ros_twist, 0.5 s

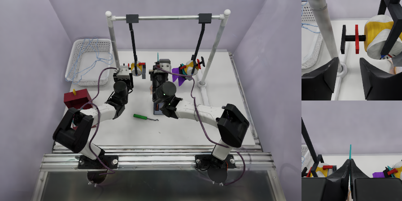R 373 -3 343, 97 0 23, 0 -100 0, 2. L 421 172 183, 100 1 -7, 1 -100 -1, 41. Camera -177 35 956, 50 0 -87, 0 -100 0

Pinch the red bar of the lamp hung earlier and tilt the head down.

right_twist: {linear: {x: 0.000, y: 0.000, z: 0.000}, angular: {x: 0.00, y: 0.00, z: 0.00}}
right_gripper: {position: 0.000}
left_twist: {linear: {x: 0.032, y: -0.002, z: 0.001}, angular: {x: 0.00, y: 0.00, z: 0.00}}
left_gripper: {position: 0.042}
